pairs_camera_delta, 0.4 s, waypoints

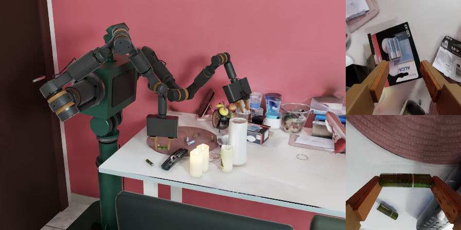R -48 146 1832, 0 93 36, 98 8 -19, 49. L 362 -29 1979, 36 93 6, -77 33 -55, 33. Camera 814, 0 -94 -34

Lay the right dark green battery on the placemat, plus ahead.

R: position x=+21 y=-14 z=+34 rotation rx=+4.4 ry=+8.1 rz=+1.6 grip=-7 | L: position x=+1 y=+3 z=+3 rotation rx=+0.0 ry=-0.6 rz=+0.1 grip=-1
